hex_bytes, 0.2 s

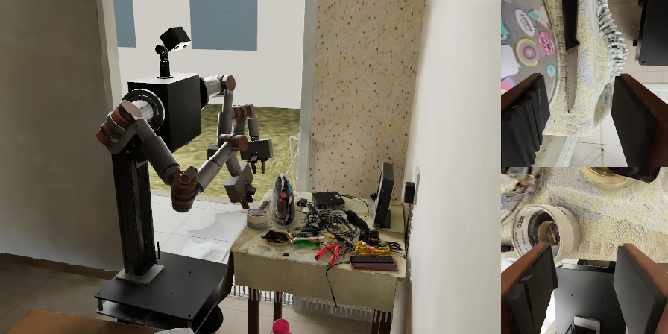R -12 734 1604, 29 94 20, -34 30 -89, 33. L 39 729 1945, 14 98 -15, -93 18 33, 36. Camera 876, 0 34 94, 100 0 0

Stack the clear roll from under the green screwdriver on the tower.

done
